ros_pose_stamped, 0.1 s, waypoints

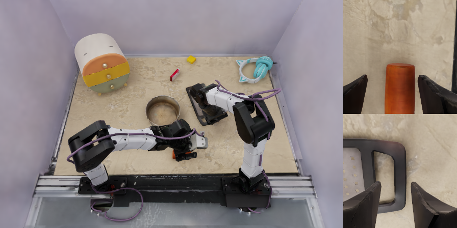R 316 -188 33, 14 -48 -86, -96 -28 0, 38. L 145 -63 56, 2 -67 -74, -100 -2 -1, 64. Camera -161 18 974, 47 0 -88, 0 -100 0
right_pose: {position: {x: 0.3163, y: -0.1883, z: 0.0331}, orientation: {x: 0.772, y: -0.580, z: 0.209, w: 0.156}}
right_gripper: {position: 0.0384}
left_pose: {position: {x: 0.1448, y: -0.0631, z: 0.0561}, orientation: {x: 0.663, y: -0.655, z: 0.263, w: 0.249}}
left_gripper: {position: 0.0644}

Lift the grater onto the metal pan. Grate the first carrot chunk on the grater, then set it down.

right_pose: {position: {x: 0.3107, y: -0.1895, z: 0.0187}, orientation: {x: 0.773, y: -0.581, z: 0.202, w: 0.159}}
right_gripper: {position: 0.0376}
left_pose: {position: {x: 0.1401, y: -0.0545, z: 0.0348}, orientation: {x: 0.669, y: -0.657, z: 0.250, w: 0.241}}
left_gripper: {position: 0.0643}
